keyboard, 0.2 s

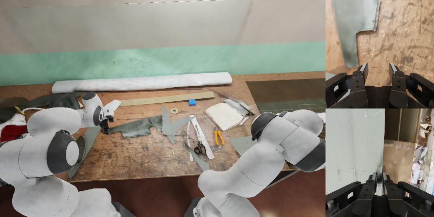R 743 962 464, 0 100 -1, 8 -1 -100, 9. L -400 900 583, 0 100 0, 23 0 -97, 38. Camera 1063, -2 76 65, 100 2 0

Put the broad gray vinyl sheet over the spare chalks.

R> d2 f22 s19 x9 L> d25 f12 w6 x1
